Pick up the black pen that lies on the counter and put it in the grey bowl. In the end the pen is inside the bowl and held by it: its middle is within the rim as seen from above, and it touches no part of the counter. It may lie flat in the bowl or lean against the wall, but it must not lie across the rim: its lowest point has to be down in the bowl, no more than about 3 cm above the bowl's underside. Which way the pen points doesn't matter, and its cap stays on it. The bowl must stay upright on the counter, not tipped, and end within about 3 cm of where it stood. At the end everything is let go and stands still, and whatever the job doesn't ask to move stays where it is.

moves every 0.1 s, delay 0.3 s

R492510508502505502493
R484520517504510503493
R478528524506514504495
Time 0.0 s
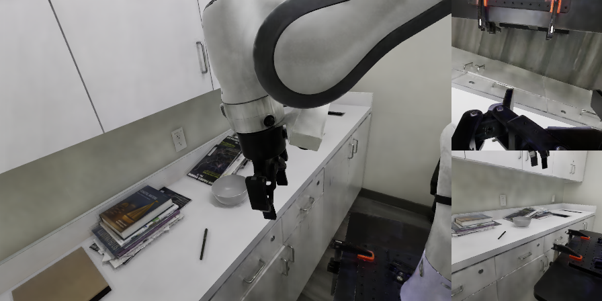C526 R514577342514599502458508410088e616480306

R476534529507516504494
R474535531508517504493
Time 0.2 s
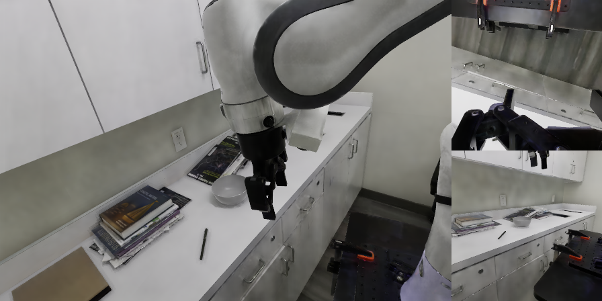C526 R511579344511599503453508412080e614479306

R474535531508517504493
R474534531508518504493
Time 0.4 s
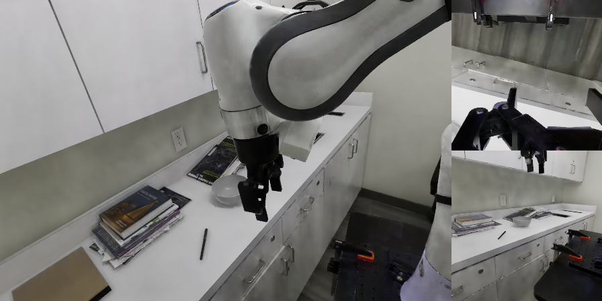C526 R509583347509599504448508415081e610478307

R473534531508518504493
R473533531508518504495
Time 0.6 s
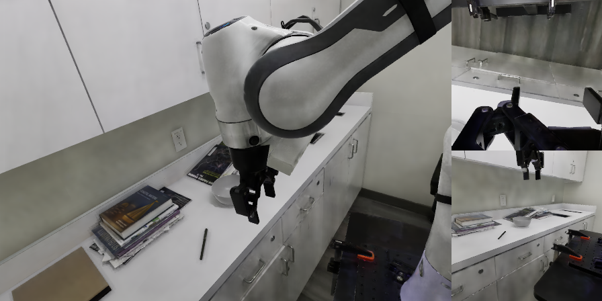C526 R504589352507599507439510421073e603476309

R472533531508517504494
R471533531508517504494
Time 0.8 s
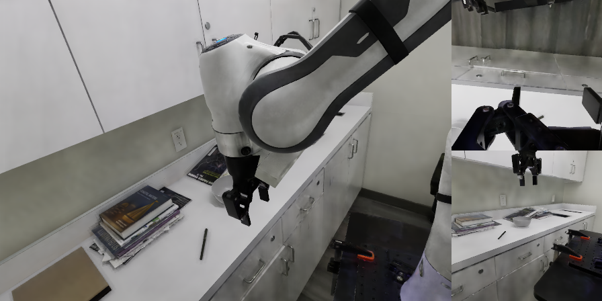C526 R501594356505599510432511427067e597475311

R469532530507517504494
R468533530507518504493
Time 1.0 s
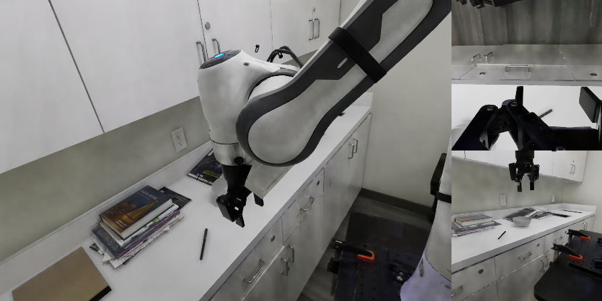C526 R499598359504599513428512432066e593474313

R467533530506518505493
R466534530506518505495
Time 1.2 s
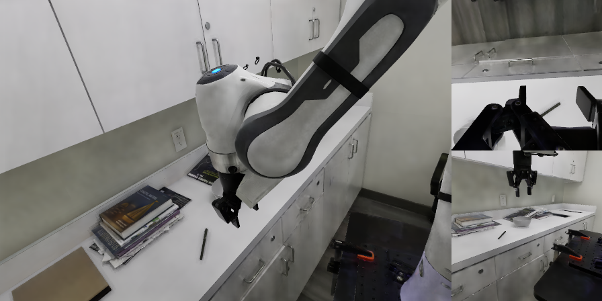C526 R495602363503599517422513439060e587474317

R466534530506517505494
R465535530506517506494
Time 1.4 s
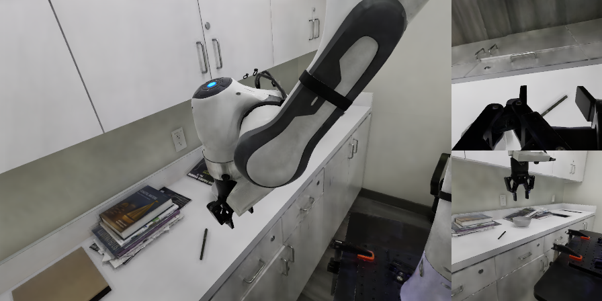C526 R492607367503598520417513446053e581475321

R465535530506517506494
R465535530506518506493
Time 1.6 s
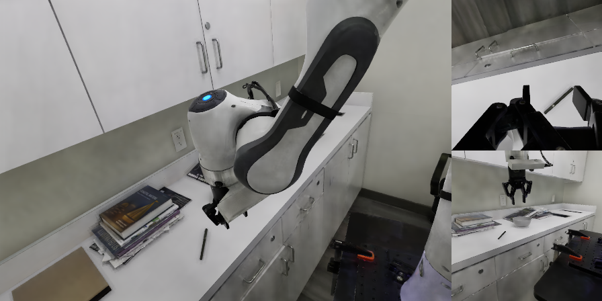C526 R488612372502597523412513454053e574476327

R466535532506518506493
R465535532506518506495
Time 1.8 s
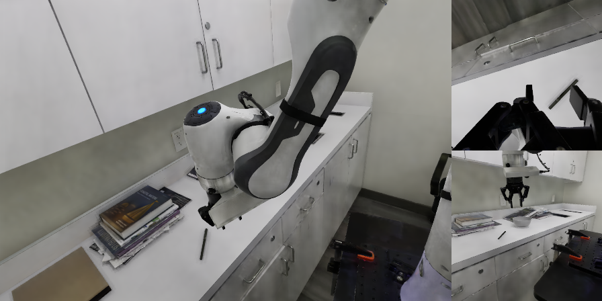C526 R484616375502596527408512462047e569478332

R465536531507517506500
R464536531507517506500
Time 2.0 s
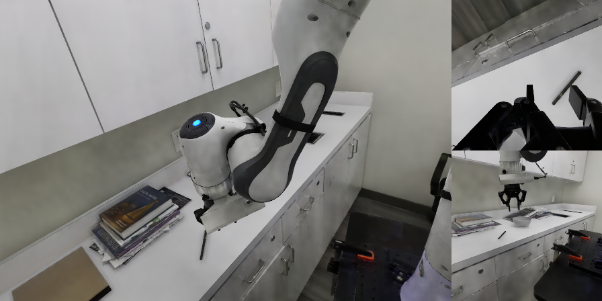C526 R481621379502596529405511470039e563480338

R466534529507516506500
R473526523506512505500
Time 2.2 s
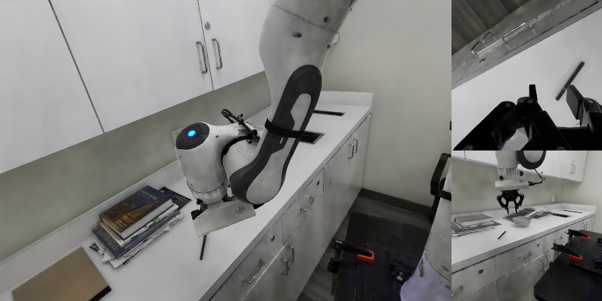C526 R477626384502595532403509479040e558484343

R476522521505510504500
R479517520505509503500
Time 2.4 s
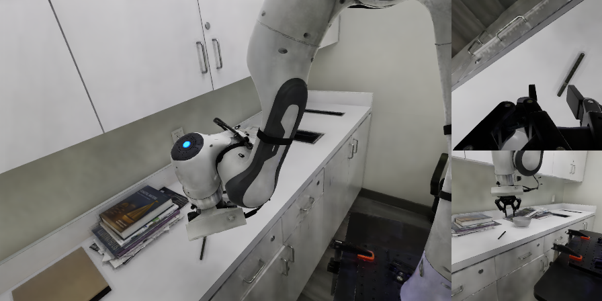C526 R473631387502594534401507487040e552488346

R481514519505509503500
R483512518505508503500
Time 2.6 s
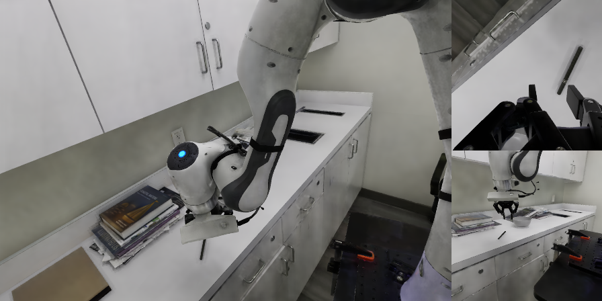C526 R470635390502593536400505493040e548491348

R486511516505506502500
R488509514505505501500
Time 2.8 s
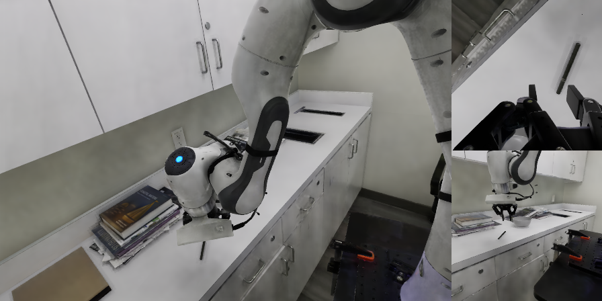C526 R468637392502593537400503497040e546493350

R490507512505505501500
R491506512505504501500
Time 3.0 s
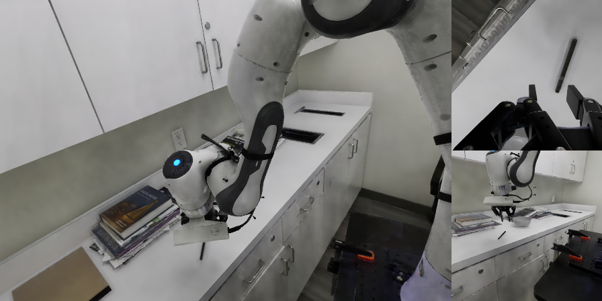C526 R466639393502593538400502501040e543496351

R492505512505504500500
R492505512504504500500
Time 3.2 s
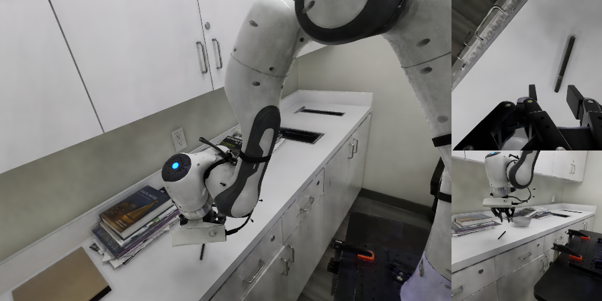C526 R465640394502592538400501502040e542497351

R493503511504503500500
R495501509504502500500
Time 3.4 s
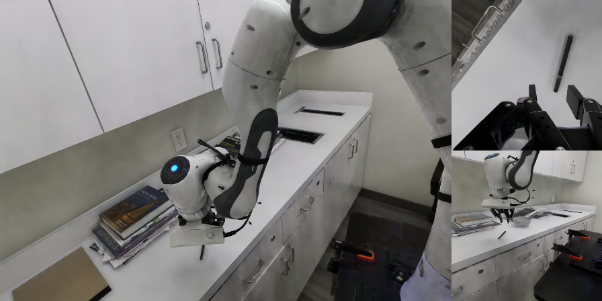C526 R464642395502592539400500505040e541498351

R497500508504502500500
R498499507503501499500
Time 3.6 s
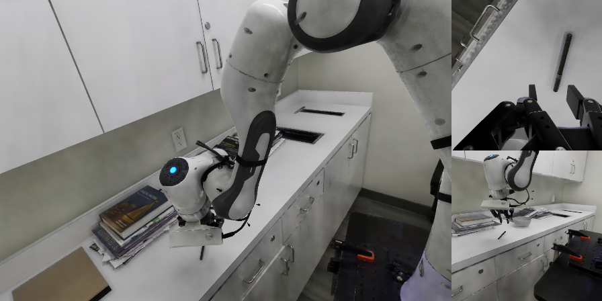C526 R464642396502592539400500505040e540498351

R498498506503501499500
R498498506503501499500
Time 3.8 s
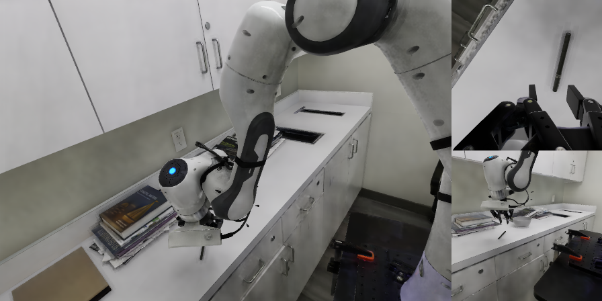C526 R463643396502592540400500506040e540499352

R498499505
R498500503
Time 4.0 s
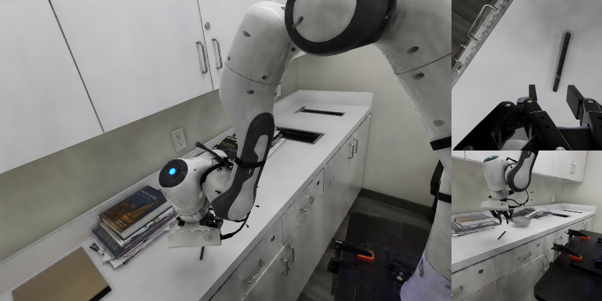C526 R463643396503592540400500506040e540499352

hold
hold
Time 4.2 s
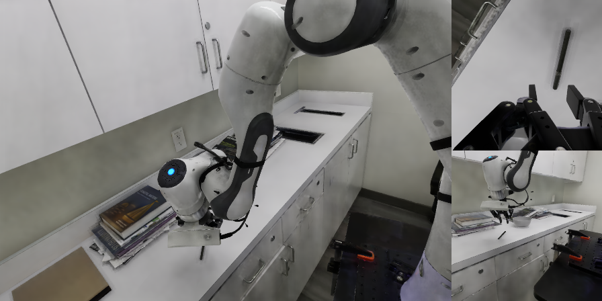C526 R463642397503591541400500507040e539499351

hold
hold
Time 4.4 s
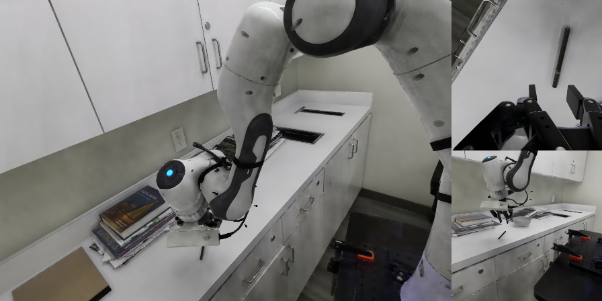C526 R463642397503591542400500507040e539499351

hold
hold
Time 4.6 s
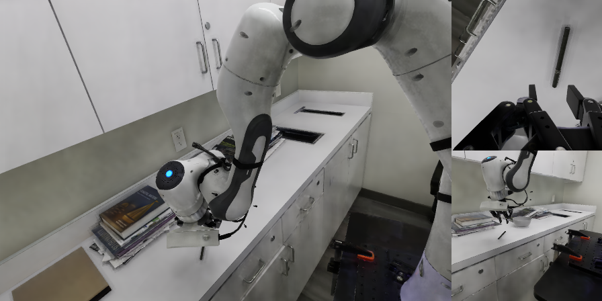C526 R463642397503591542400500507040e539500351

R494511505
R486523511
R485525512
R482535514
R481539514
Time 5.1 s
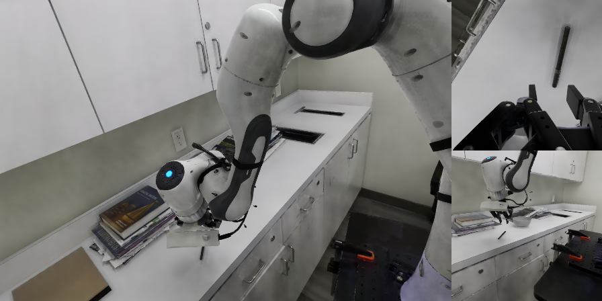C526 R462643398504590542400501507040e538501352

R481537513
R483535512
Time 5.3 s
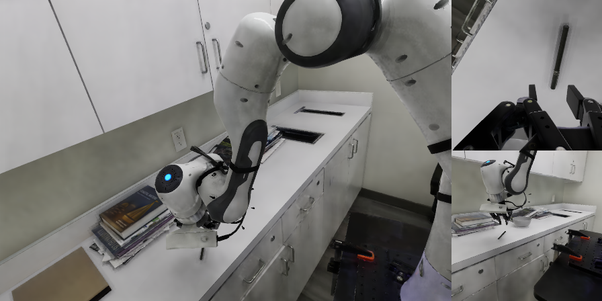C526 R460648400504590543400501507040e535505353

R485531510
R487526508
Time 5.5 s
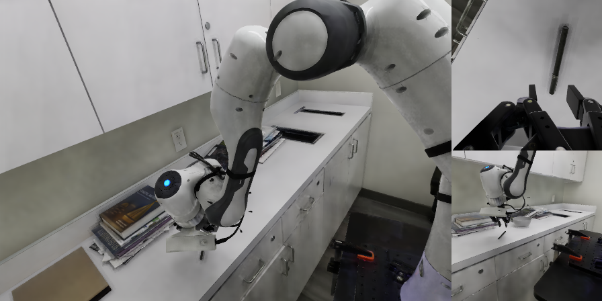C526 R459653403505590543400502508040e532509355

R488522506499499503500
R489518504499498503500
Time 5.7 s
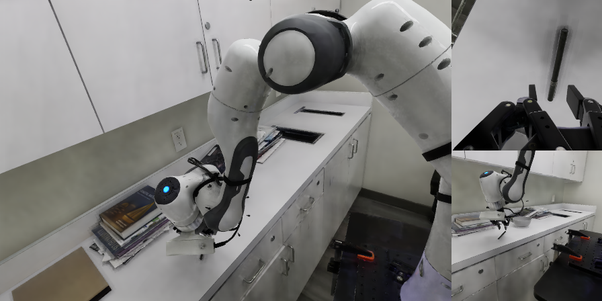C526 R457658405506590543400503508040e529514357

R491513502499498503500
R492511501499499503500
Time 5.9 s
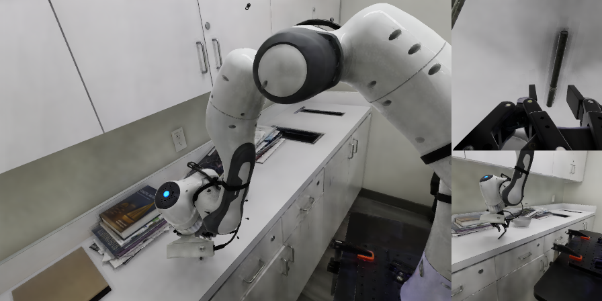C526 R457661406506590543400503508040e528516357

R493510501498499503500
R494510501498499502500
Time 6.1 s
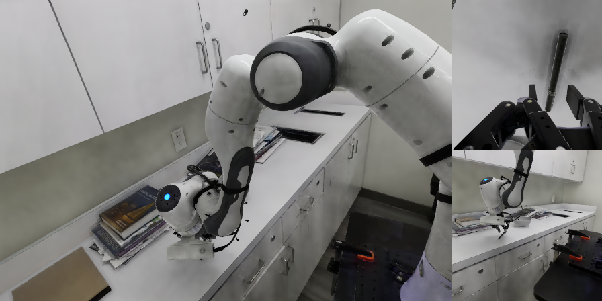C526 R456663406505590543400502507040e527518358

R494511501498499502500
R494510500498499502500
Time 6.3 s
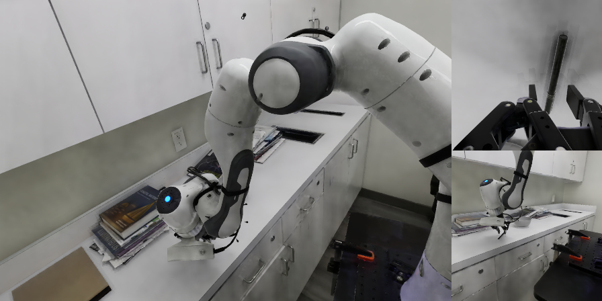C526 R456664407505590544400502507040e527519358

R495508500498499502500
R495505499498499503500
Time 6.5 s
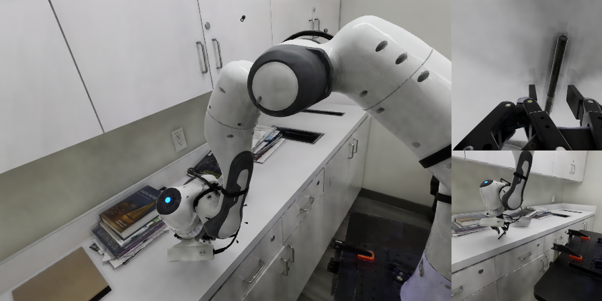C526 R456665407505590544400502507040e526520358

R495503499498499503500
R495502499498499503500
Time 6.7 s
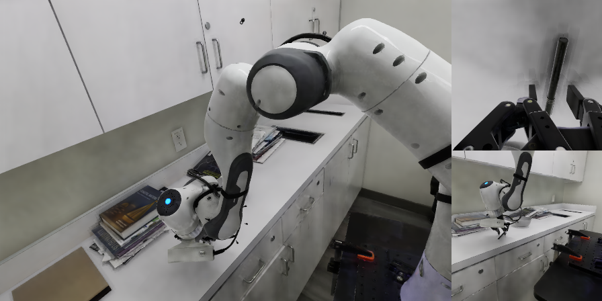C526 R455667407506590543400503508040e526521358

R497501499
R498501499
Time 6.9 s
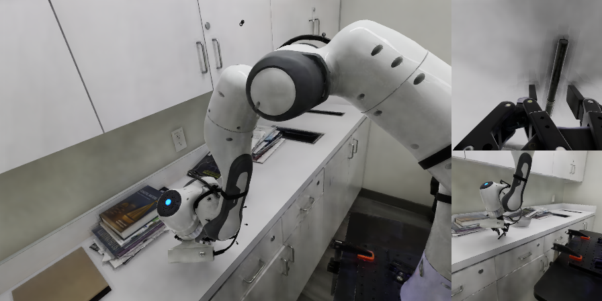C526 R455667407505590543400502507040e526522358

hold
hold
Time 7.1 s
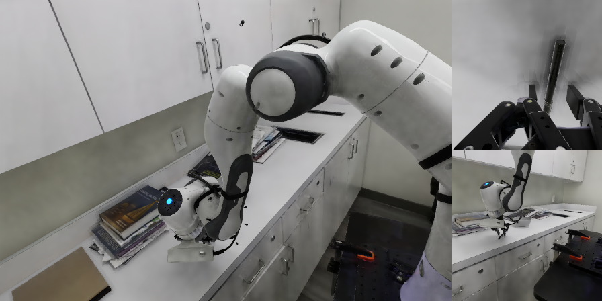C526 R454667407503590543400501507040e526522358

hold
hold
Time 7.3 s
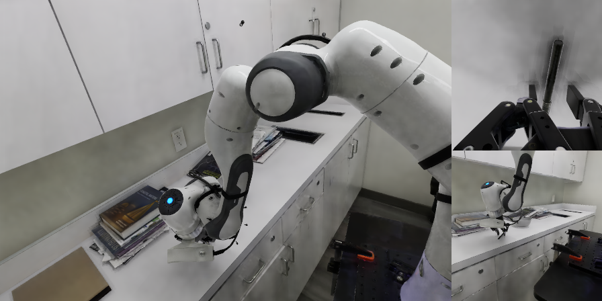C526 R454667407503591542400500507040e526522359

hold
R501500500500500500460
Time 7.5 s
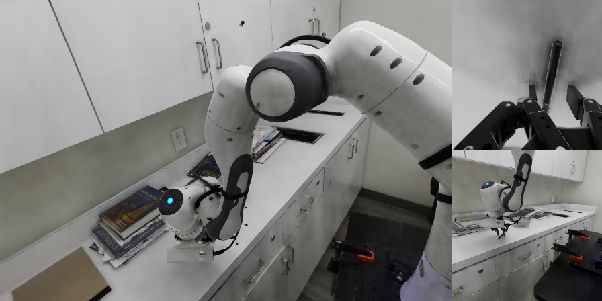C526 R454667407503591542400500507040e526522359

R501500500500500500460
R501500500500500500462
R501501500500500500471
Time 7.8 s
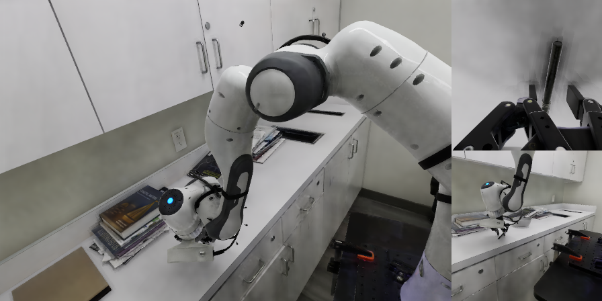C526 R454667407503591542400500507038e526522359

R501501500500500500480
R501501500500500500490
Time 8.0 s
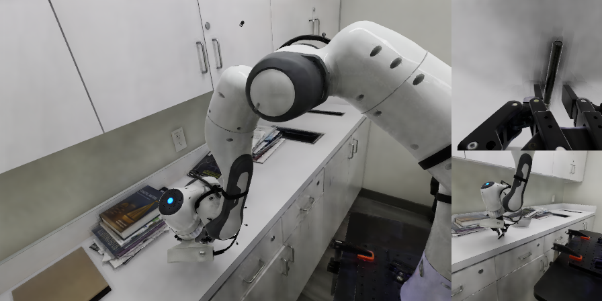C526 R454667407503591542400500507015e526522359

R501489501500500500492
R502477502500500499492
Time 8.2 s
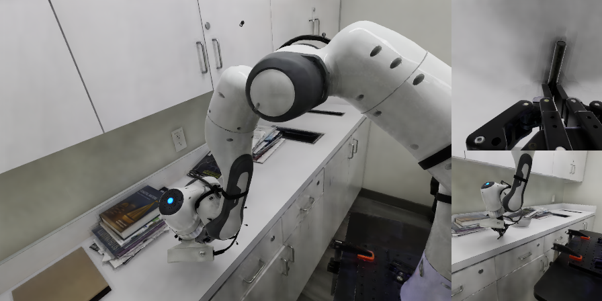C526 R454667407503591542400500507009e526522359

R505460509501501499492
R509444515501502498492
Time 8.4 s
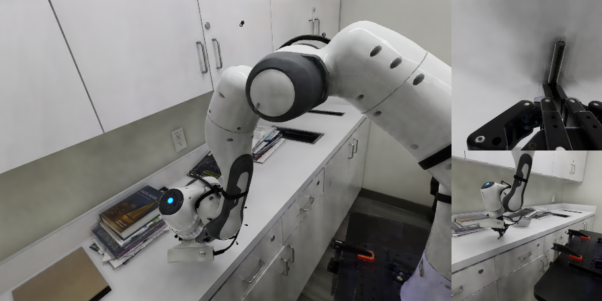C526 R454667407503591542400500507009e526522359

R519436526501507496492
R528434534502512493492
